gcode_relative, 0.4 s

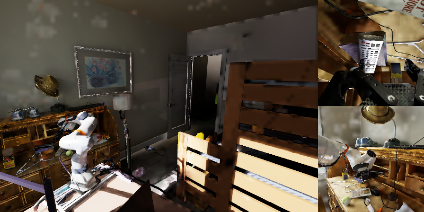R 755 -133 138, 35 57 -74, -89 46 -6, 72. Camera -1104 565 919, 52 -83 -23, -85 -53 0

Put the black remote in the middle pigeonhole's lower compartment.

G91 G1 X29.3 Y10.1 Z-25.7 A0.1 B-0.1 C-1.1 S71.5
